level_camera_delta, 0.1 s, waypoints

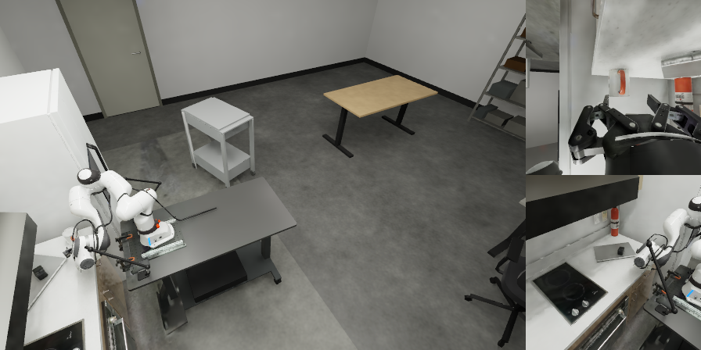R -1196 1489 1051, -68 36 64, -69 -1 -73, 82. Camera 1584, 0 65 76, 100 0 0

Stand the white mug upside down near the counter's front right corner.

R501504500499501499499
